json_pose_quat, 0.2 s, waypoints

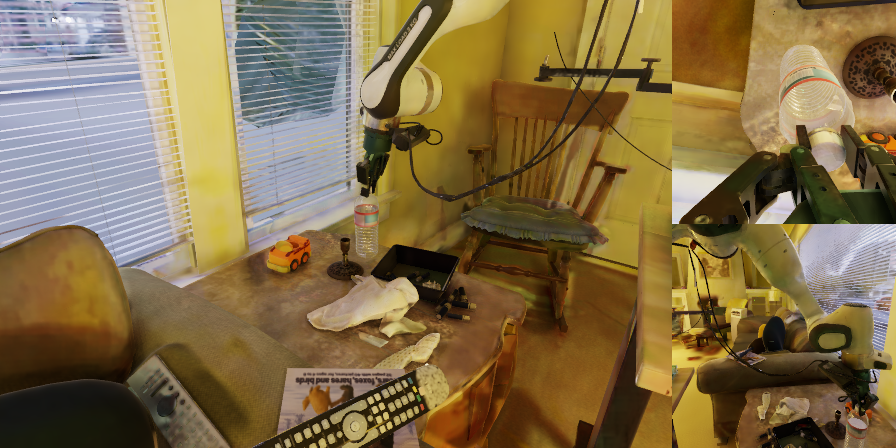R 712 -101 188, 18 0 -98, -5 100 -1, 29. Camera 203 788 544, 52 -75 -40, -83 -56 -1
{"arm": {"position": [0.712, -0.101, 0.188], "rotation": [0.091, -0.027, 0.995, -0.002], "gripper": 0.029}}

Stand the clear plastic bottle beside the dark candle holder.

{"arm": {"position": [0.715, -0.101, 0.186], "rotation": [0.102, -0.034, 0.994, 0.004], "gripper": 0.058}}
